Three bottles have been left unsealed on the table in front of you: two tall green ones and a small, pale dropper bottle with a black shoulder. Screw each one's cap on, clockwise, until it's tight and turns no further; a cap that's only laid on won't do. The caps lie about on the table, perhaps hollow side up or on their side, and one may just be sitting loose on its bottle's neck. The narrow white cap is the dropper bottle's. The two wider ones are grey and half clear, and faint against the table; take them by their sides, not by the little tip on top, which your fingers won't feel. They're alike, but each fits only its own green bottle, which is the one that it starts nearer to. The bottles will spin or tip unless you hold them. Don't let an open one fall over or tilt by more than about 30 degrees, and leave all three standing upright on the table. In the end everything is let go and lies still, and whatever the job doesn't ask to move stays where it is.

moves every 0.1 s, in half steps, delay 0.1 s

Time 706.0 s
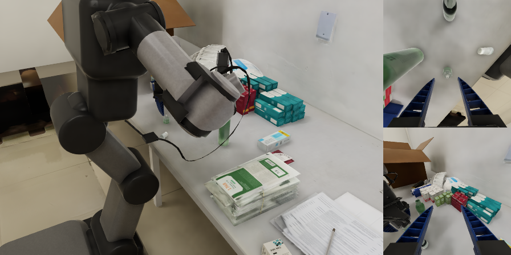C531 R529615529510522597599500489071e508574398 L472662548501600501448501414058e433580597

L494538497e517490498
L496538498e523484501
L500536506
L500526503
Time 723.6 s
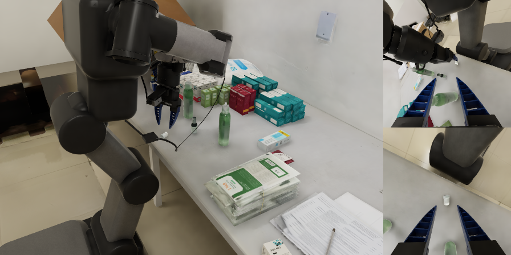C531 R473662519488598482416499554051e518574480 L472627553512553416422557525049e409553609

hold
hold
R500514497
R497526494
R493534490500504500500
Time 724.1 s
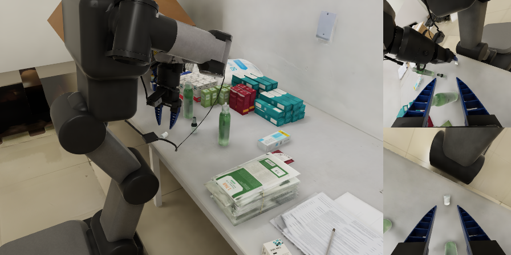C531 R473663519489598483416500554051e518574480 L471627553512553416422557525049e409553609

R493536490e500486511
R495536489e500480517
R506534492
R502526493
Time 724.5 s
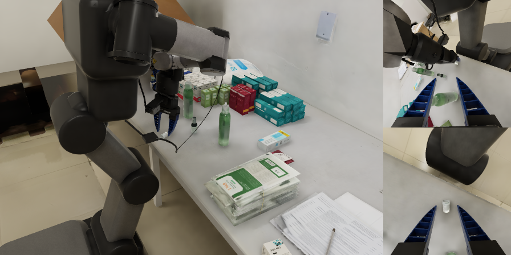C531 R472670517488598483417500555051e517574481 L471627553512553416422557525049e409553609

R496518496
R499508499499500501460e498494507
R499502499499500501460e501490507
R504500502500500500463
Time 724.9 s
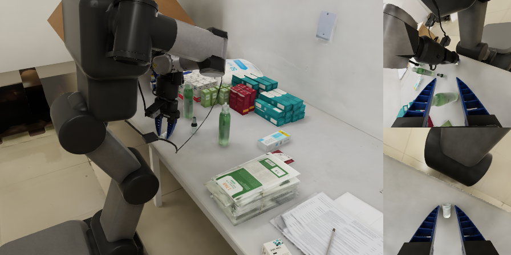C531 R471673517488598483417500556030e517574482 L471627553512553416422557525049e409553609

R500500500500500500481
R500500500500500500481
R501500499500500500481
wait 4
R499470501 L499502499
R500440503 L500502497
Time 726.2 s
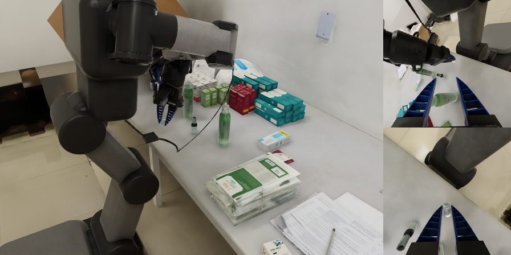C531 R471658521471595487408476531021e523567477 L471628553512553416422557525049e409553609

R510436565543452548490
R507438568547452549490
R508436570554454548490
R505434572560456548490
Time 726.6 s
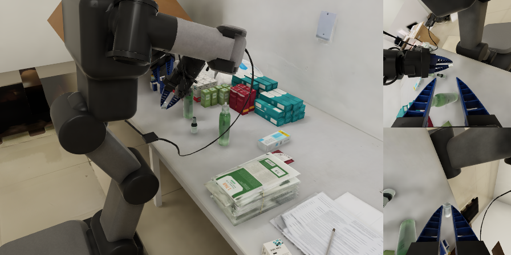C531 R471645533443582498419444484021e526569471 L471628553512553416422557525049e409553609

R504450557547470535490
R503466541533484523490
R502484520514494512490
R501496507e500494506
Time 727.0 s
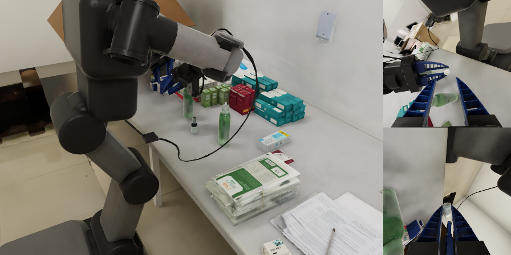C531 R472636543427568507438438451021e523574472 L471628553512553416422557525049e409553609

Re503492503
hold
hold
hold
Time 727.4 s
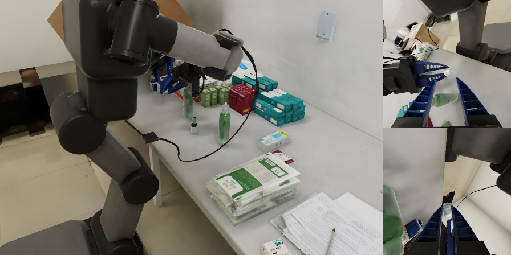C531 R472635543426567508439438451021e523573472 L471628553512553416422557525049e409553609

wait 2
L502508490
L505516479
L505520470
L502520470
L501520469
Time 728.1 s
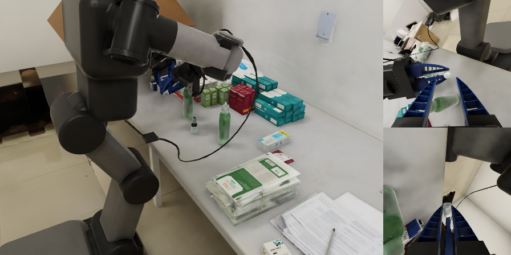C531 R472636543426567508439438451021e523573472 L473631549512554416422557525049e410555608

L502522468
L501516477
L498508486
L499504493500500500460
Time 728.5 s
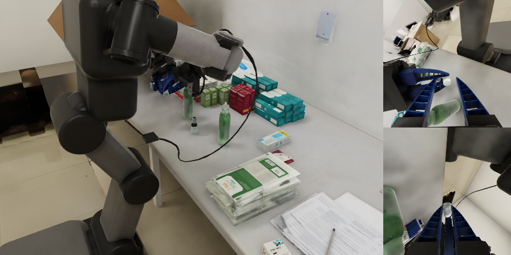C531 R472636543426567508439438451021e523573472 L473634544512553416422557525049e412558608

L499502496499500501460
L500502500499500501464
L500498500500500500480
L500498500500500500480
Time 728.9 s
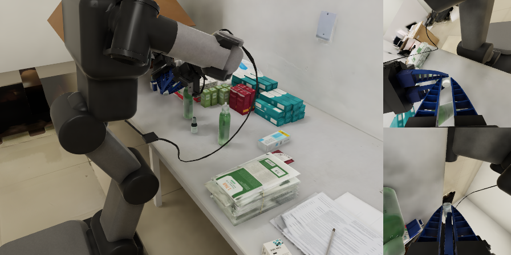C531 R472636543426567508439438451021e523573472 L473635543512553416422557525021e412558608

L500498500500500500480
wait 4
R500500500500500500518
R500500500500500500518
R500500500500500500515
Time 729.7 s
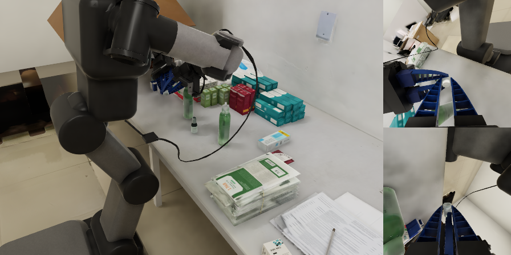C531 R472636543426567508439438451029e523573472 L473634543512553416422557525021e412558608

hold
hold
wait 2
R517494492496510498500
R536486485490522498500
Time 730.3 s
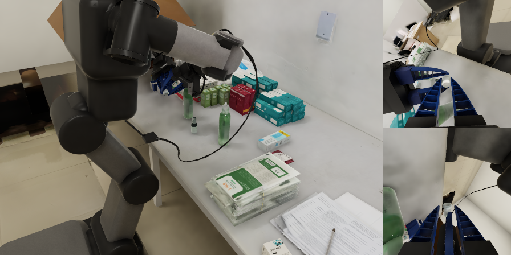C531 R472635543426567508438437453037e524573470 L473634543512553416422557525021e412558608

R540504475479554501500
R532522472469582502500
R524536455464588509505 L510494510503494509490
R518534455469586516505 L518488519508488517490
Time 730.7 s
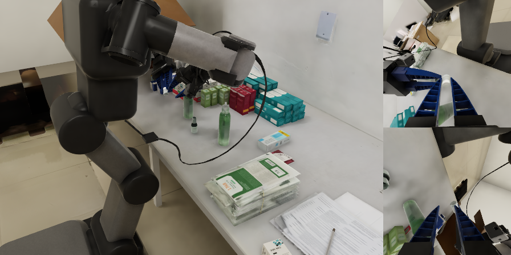C531 R480637540434569528427432496038e529571454 L473634543512554416421556525021e412557608

R518536458471588522505 L528498503516476534490
R505522470486550514500 L523504492515478530490
R505524468485548517500 L523506481518478533490
R507514485490538512500 L519508485515478533490
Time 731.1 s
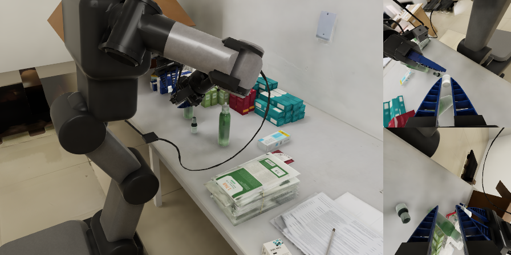C531 R484642534446568549446427542044e530570436 L478634544512564424407535515021e416553608

R508524470490550521500e483510442 L526506478516474531490
R507514487494538517500e485514459 L519510485515474527490
R505524473491540520500 L522506479519474529490
R509514486494538517500 L519508485518474527490
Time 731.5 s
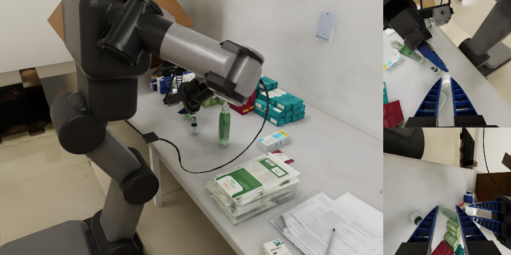C531 R486646531455566560472425560044e528571426 L483636541510575435401511497021e425548607

R506524469492552530500 L530510477523460533490e567474480
R515530469493576542500 L537518473531440545490e593468464
R515540461496584554506e386580393 L549518462538426549490e620460443
R516538462501586559506e362580399 L556520460546414551490e639460420
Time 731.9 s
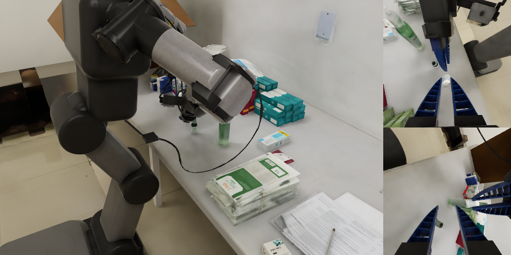C531 R490651527470560574518427566045e518578414 L488638537508585449405490469021e437543603

R519540459507582562505 L560526459551400548490e651464397
R521540461511578564500 L567528458557388545490e656476373
R522544459515574568500 L570536458563378537490e656492354
R522544462521572568500 L573542458569368531490e650510332
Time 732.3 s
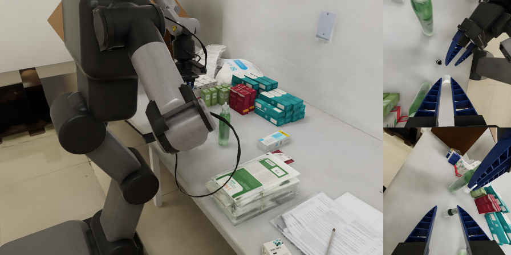C531 R494657521494545589578447532051e496590400 L495641531503595469431480431021e455540592

R519550462524564568500 L559548466558392520490e618528357
R515548466531558570500 L546550473545416510490e586540385
R512538486523538547500e509528536 L526536481528452503490e548536429
R506530506514520526500 L507516490510488502490
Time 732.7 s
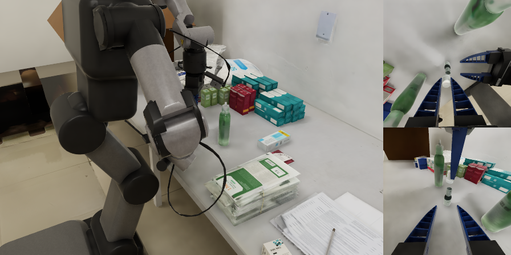C531 R499664514518529594598491484051e492593402 L503648527500600498478498402021e471543575

R505512511508508512500 L500504500
R500506503
hold
hold
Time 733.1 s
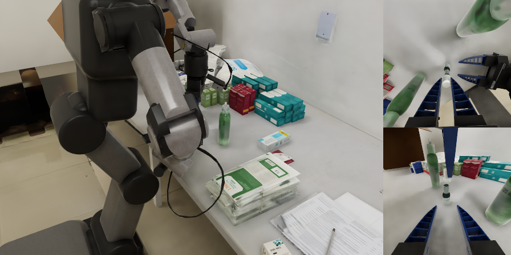C531 R500667516522526594597500478051e492596406 L504649526500600500481500402021e473545572

hold
R502506514 L496504498
R508510528 L494506497
R512510538 L494508497
R513512540 L494508497
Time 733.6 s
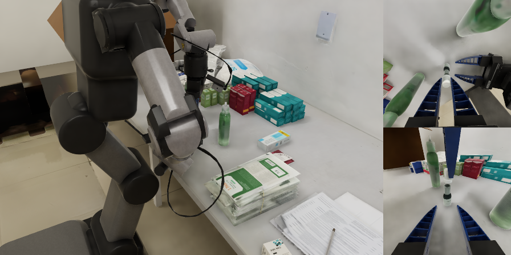C531 R500668519521526594598500478051e492598408 L503650526500600500481500402021e473545572

R513512540 L496504498e497520508
R513512540 Le496520510
R511506529
R507504519
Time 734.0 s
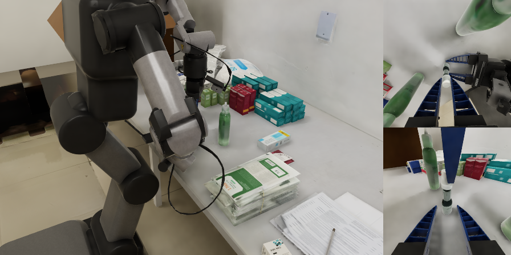C531 R502671527521526594598500478051e493601414 L503650526500600500481500402021e472548573

R504504507500500500460
R504500502500500500460
R503500500500500500463
R500500500500500500477
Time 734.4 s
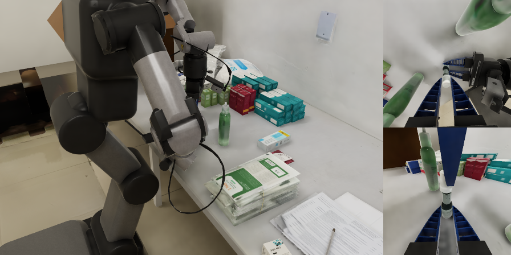C531 R503671528521525594598500478025e493602416 L503650526500600500481500402021e472548573

R500500500500500500477
R500500500500500500477
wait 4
L503504500
L504506502
L503508500
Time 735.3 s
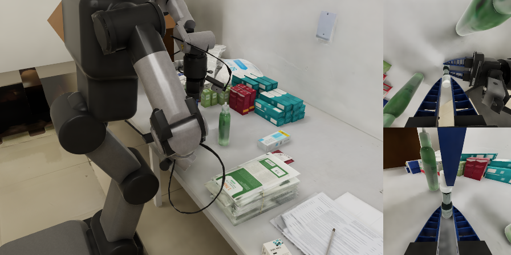C531 R503671528521525594598500478025e493602416 L503651526500600500481500402021e472548573

L501510499
L500512500
L500512500
L500510500e497522503
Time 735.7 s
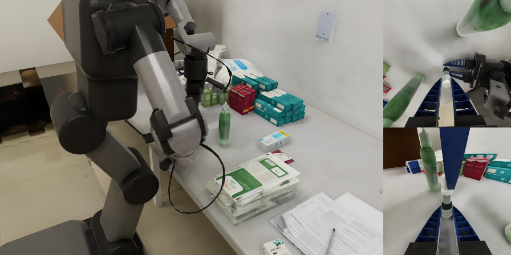C531 R503671528521525594598500478025e493602416 L503652526500600500481500402021e472550572

L500508500e497522506
L500508497
L501508499
L501510499
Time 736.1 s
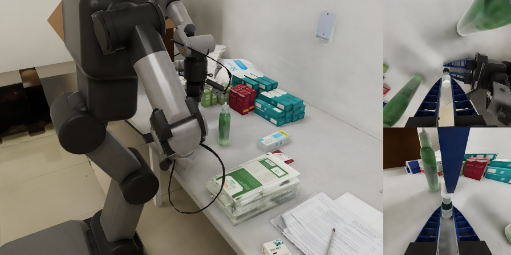C531 R503671528521525594598500478025e493602416 L503654526500600500481500402021e472552573

L500512500
L500512500
L500508500
L500504500e497516503
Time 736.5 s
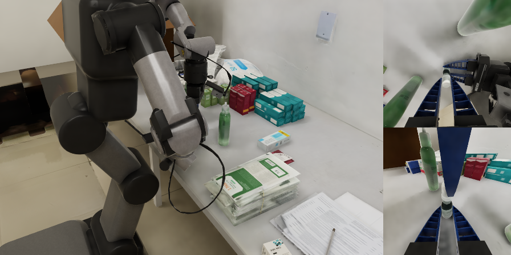C531 R503671528521525594598500478025e493602416 L503656526500600500481500402021e472554573

Le497514503
hold
hold
hold
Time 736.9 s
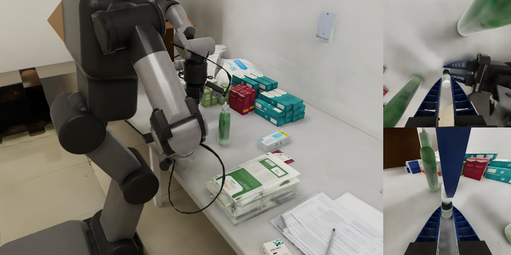C531 R503671528521525594598500478025e493602416 L503656526500600500481500402021e471555573

hold
L501504499
L501504499
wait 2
L500514500500524500490
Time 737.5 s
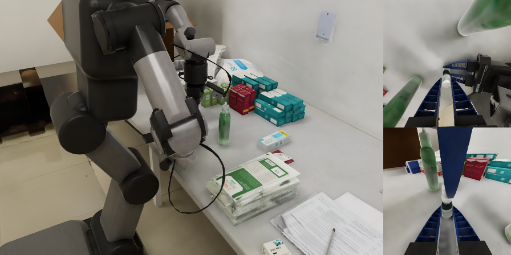C531 R503671528521525594598500478025e493602416 L503657526499600500481500402021e472556573

L500516500500550500490
L500510500500558500490
L500520500500592500490e500518497
L500514500500578500490e497518500
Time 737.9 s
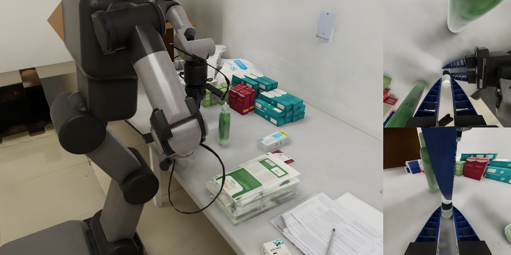C531 R503671528521525594597500478025e493602416 L503657526500600500453500412021e472556573

L499508501500560500490
L497502503500558500490
L497496503500558500490
L497494503500558500490
